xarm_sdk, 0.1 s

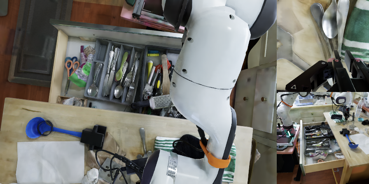R 759 51 48, 13 8 -99, -46 89 1, 17. Camera 477 -90 751, -3 -1 -100, -28 96 -1
arm.set_servo_cartesian([758.7, 50.7, 47.9, 179.3, 9.0, -152.9])
arm.set_gripper_position(161)

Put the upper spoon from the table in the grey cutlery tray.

arm.set_servo_cartesian([768.4, 54.4, 29.7, 179.8, 10.0, -152.7])
